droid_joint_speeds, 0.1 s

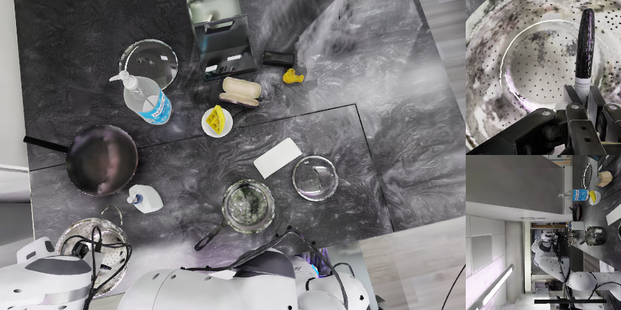R joints 29 30 44 -90 -16 114 13, 263 627 165, -8 8 -99, -88 47 11, 11. Camera 364 145 935, 15 -2 -99, -23 -97 -2

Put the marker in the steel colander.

[0.05, 0.16, -0.10, -0.13, -0.10, 0.28, 0.04, 1.00]
